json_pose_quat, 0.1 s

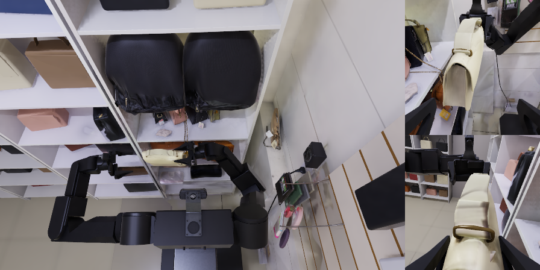R 336 90 469, -5 99 -13, 99 6 12, 52. L 310 303 461, 12 -98 -14, -99 -11 -9, 87. Camera -140 -46 1446, 51 1 -86, -2 -100 -2
{"right": {"position": [0.336, 0.090, 0.469], "rotation": [0.450, -0.485, -0.574, -0.483], "gripper": 0.052}, "left": {"position": [0.310, 0.303, 0.461], "rotation": [0.410, 0.542, -0.527, 0.511], "gripper": 0.087}}

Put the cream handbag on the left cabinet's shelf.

{"right": {"position": [0.335, 0.104, 0.466], "rotation": [0.472, -0.474, -0.579, -0.466], "gripper": 0.012}, "left": {"rotation": [0.409, 0.542, -0.527, 0.511]}}
